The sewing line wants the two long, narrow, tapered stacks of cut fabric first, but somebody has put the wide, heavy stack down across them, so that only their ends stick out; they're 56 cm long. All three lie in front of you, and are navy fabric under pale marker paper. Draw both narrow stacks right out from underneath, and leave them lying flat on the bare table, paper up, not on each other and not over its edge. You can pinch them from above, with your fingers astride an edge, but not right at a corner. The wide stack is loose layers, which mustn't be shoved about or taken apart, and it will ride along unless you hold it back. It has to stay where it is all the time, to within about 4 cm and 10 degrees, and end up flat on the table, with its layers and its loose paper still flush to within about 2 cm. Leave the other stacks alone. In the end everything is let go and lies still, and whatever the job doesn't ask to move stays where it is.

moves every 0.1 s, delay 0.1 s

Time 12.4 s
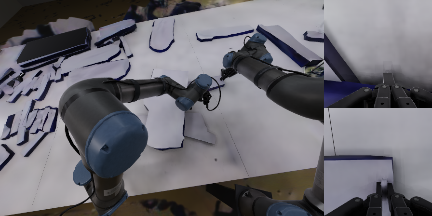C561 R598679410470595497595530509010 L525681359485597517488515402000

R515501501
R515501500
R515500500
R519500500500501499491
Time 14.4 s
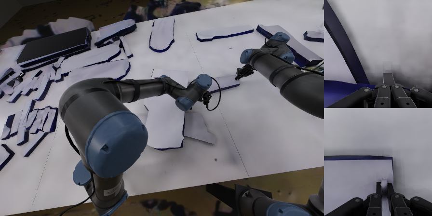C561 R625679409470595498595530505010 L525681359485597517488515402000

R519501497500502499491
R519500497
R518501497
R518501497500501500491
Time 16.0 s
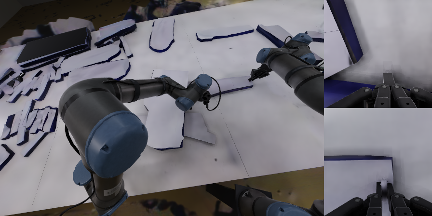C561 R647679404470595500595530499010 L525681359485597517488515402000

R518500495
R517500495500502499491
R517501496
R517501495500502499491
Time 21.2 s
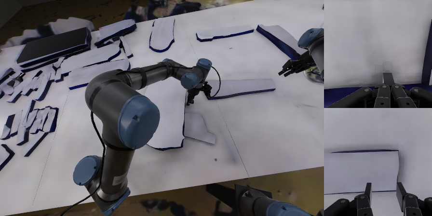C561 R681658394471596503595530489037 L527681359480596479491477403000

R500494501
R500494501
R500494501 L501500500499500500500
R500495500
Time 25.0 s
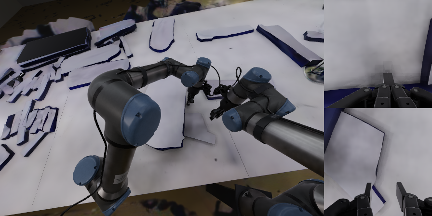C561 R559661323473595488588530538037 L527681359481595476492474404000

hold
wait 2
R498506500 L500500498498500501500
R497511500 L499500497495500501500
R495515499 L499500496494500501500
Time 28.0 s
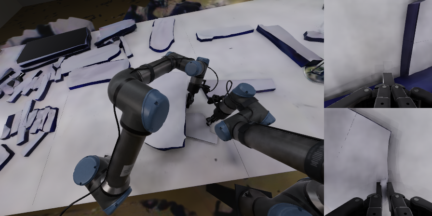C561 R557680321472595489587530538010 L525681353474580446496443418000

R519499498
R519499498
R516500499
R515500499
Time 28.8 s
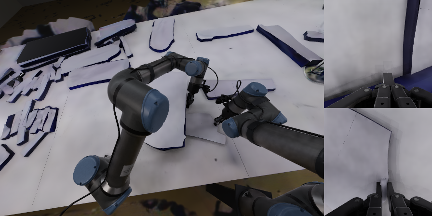C561 R568680320473595487587530539010 L525680353473580446496443418000

R519500499
R517500499
R517500499
R517500498
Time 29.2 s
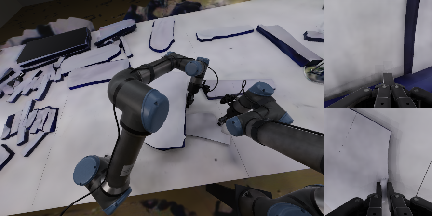C561 R574680320473595487587530539010 L525680353473580446496443418000

R518500498
R518501498
R519501499500499500491
R519500499
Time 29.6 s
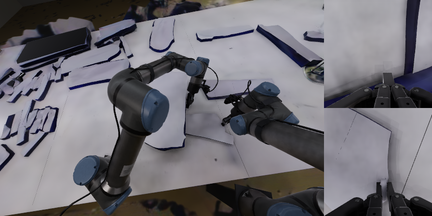C561 R579680319473595487587530539010 L525680353473580446496443418000

R519500499
R515500499
R515500499
R516500499
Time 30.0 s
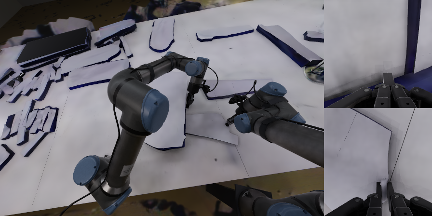C561 R585680319473595487587530540010 L525680353473580446496443418000

R518499499
R519499499
R518499499
R518500499
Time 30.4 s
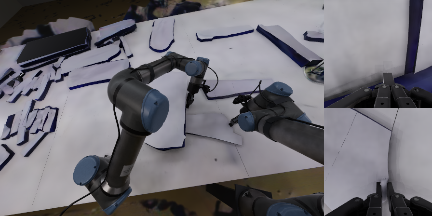C561 R591680318473595487587530540010 L525680353473580446496443418000

R518500500
R516500500
R516500500500499499491
R516500499
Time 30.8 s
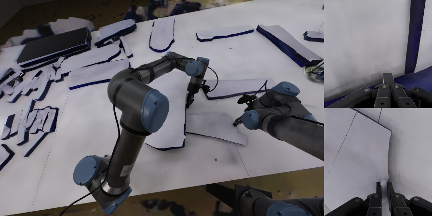C561 R596680318473595487587530540010 L525680353473580446496443418000

R518501499
R518501498
R518501499
R519500499
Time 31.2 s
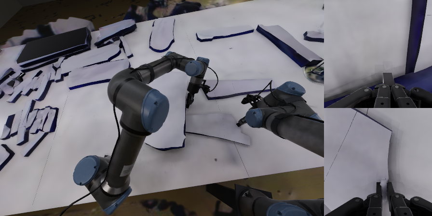C561 R601680318473595487586530540010 L525680353473580446496443418000

R519500499
R516500499
R515500499
R516501499
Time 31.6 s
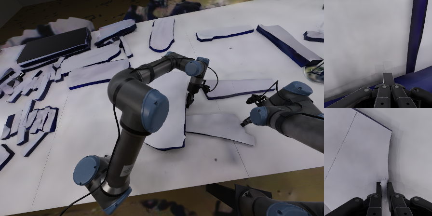C561 R607680317473595487586530540010 L525680353473580446496443418000

R518501499500499500491
R518501499
R518500499
R518500498
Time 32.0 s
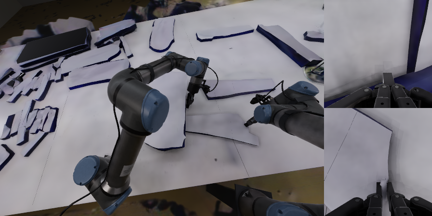C561 R613680317473595487586530541010 L525680353473580446496443418000

R517500499
R517500499
R517500499
R518500499
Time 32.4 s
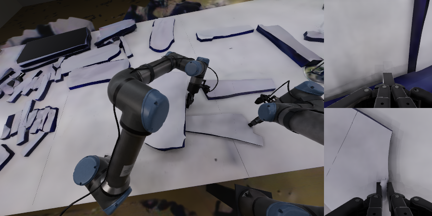C561 R619680317473595487586530541010 L525680353473580446496443418000

R518501499
R518501499
R519501499
R519500499
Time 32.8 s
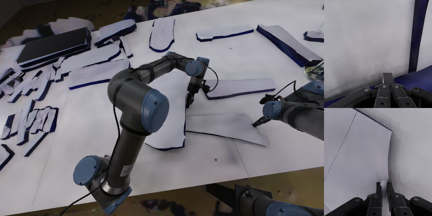C561 R624680316473595487586530541010 L525680353473580446496443418000

R516500499
R515500499500499500491
R516500499
R518500499
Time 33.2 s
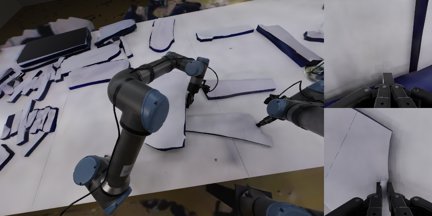C561 R630680316473595487586530542010 L525680353473580446496443418000

R518500498
R518500499
R519500499
R518501499
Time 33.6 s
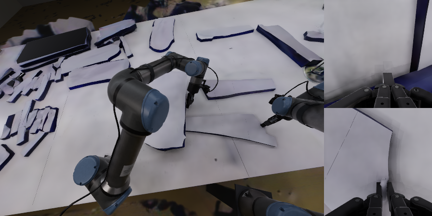C561 R636680316473595487586530542010 L525680353473580446496443418000

R515501499
R515500499
R516500499
R518500499500499499491
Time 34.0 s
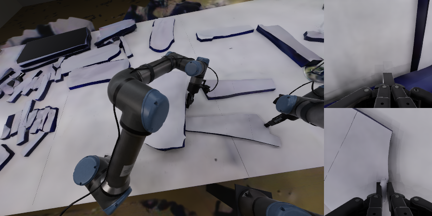C561 R641680315473595487586530542010 L525680353473580446496443418000

R518501499
R518500499
R518500498
R515500499
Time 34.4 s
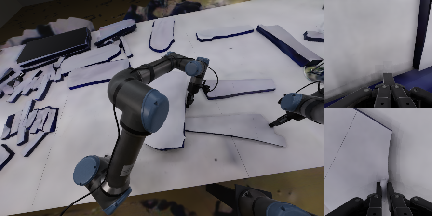C561 R647680315474596487586530543010 L525680353473580446496443418000

R515500499
R516500499
R517500499
R517501499
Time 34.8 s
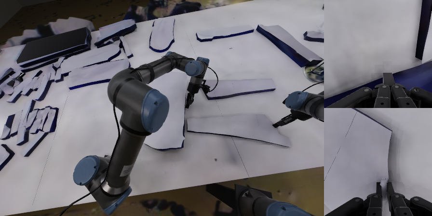C561 R653680315474596487586530543010 L525680353473580446496443418000

R517500499
R518500498
R517500499
R514501499
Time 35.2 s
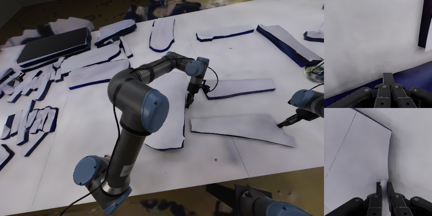C561 R659680314474596487586530543010 L525680353473580446496443418000

R508500500500499500528 L503496499
R503499500500499500528 L506491499
R501497500500499500528 L507486499
R500496500500500500517 L507485499
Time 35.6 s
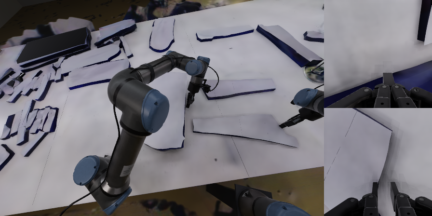C561 R661680314474596486585530543026 L526679353473580446496443418000

R500491500500500500505 L505485499
R500486501 L504483499
R501482501 L503482499
R501482501 L503482499
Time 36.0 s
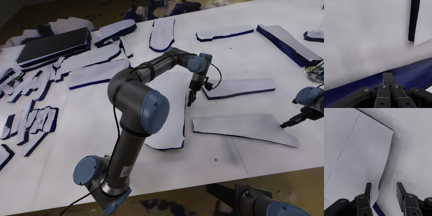C561 R661677314474595486585530543037 L528673352473580446496443418000

R500482501 L503483499
R500482501 L503483499
R500482501 L503482499
R500482501 L504482499
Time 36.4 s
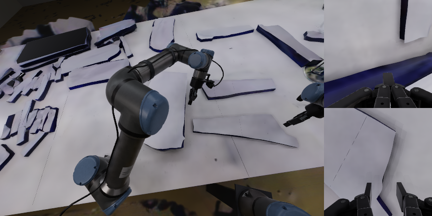C561 R661671314474595486585530543037 L528667352473580446496443418000

R500487501 L503487499
R500487501501500500540 L502487499501500500540
R500486501501500500540 L501486499501500500540
R500482501501500500540 L501482499500500500540
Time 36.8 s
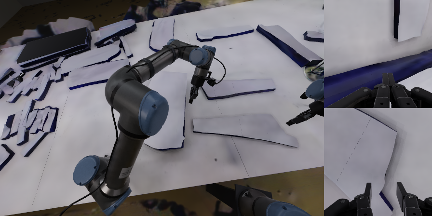C561 R661666314474595486585530543044 L529663352473580446496444417008

R501482500500500500537 L502482500500500500540
R501482500500500500525 L502482500500500500540
R500482500500500500513 L502483500500500500540
R500482501 L501482499500500500537
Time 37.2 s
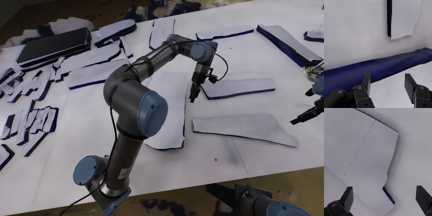C561 R662660314474595486585530543087 L530656352474580446496444417057

R500483501 L501483499500500500525
R500489501 L501489499500501500513
R500495500 L501495499
hold
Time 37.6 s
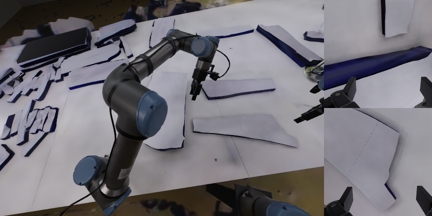C561 R662655314474595486585530543088 L530651352474580446496444417088

hold
hold
hold
hold
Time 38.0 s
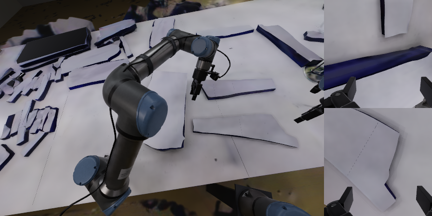C561 R662655314474595486585530543088 L530651352473580447496444418088

hold
hold
hold
hold
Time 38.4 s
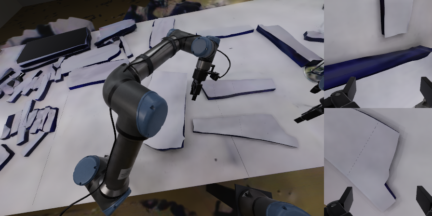C561 R662655314474595486585530543088 L530651352473580447496444418088

hold
hold
hold
hold
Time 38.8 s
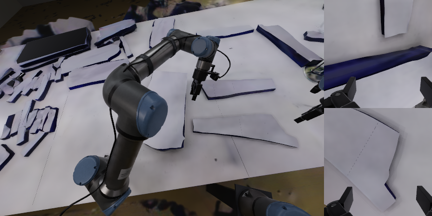C561 R662655314474595486585530543088 L530651352473580447496444418088

done
